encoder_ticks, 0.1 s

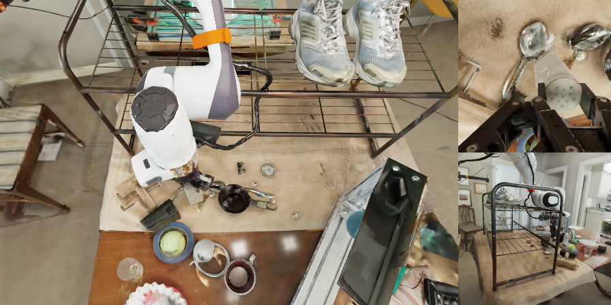R joints -10 47 7 -93 -7 140 19, 685 -38 105, 0 1 -100, 32 95 1, 40. Camera 908 65 739, -45 0 -89, 0 100 0
1940,2580,2124,994,1965,3635,2262,40

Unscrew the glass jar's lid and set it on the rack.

1888,2592,2184,999,1885,3627,1943,0
